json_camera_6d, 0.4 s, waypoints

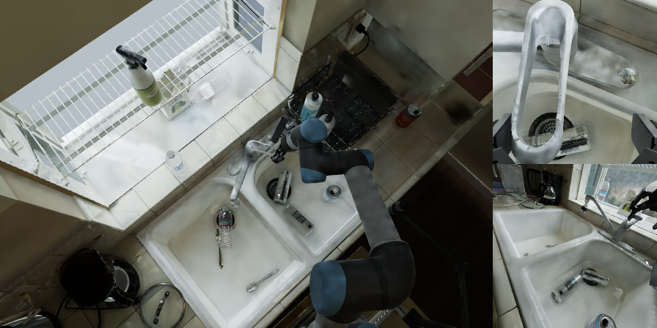R 121 -63 1312, -30 13 94, 45 -86 26, 85. Camera 1399, 0 -29 -96
{"arm": {"position": [0.121, -0.063, 1.312], "rotation": [-0.843, -0.500, -0.197, 0.446, -0.856, 0.264], "gripper": 0.085}}

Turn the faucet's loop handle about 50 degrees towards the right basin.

{"arm": {"position": [0.121, -0.060, 1.295], "rotation": [-0.842, -0.502, -0.198, 0.448, -0.855, 0.263], "gripper": 0.085}}
